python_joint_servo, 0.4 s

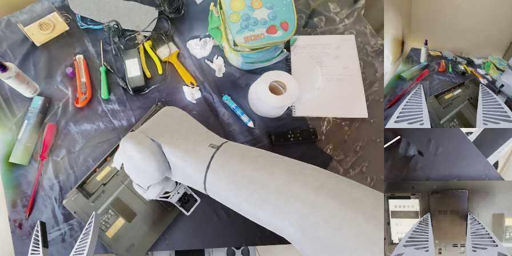R joints 40 7 -130 -70 -28 58 22, 445 73 54, 2 1 -100, -73 68 -1, 81. L joints 141 -16 -10 -168 -17 30 -11, 357 260 173, 94 0 -35, 11 -95 30, 118. Camera 378 29 781, 28 -5 -96, -3 -100 4
right.servo_j([0.695, 0.118, -2.263, -1.216, -0.486, 1.009, 0.381])
right.gripper.move(0.081)
left.servo_j([2.457, -0.285, -0.170, -2.926, -0.297, 0.531, -0.193])
left.gripper.move(0.118)

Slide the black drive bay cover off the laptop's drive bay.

right.gripper.move(0.096)
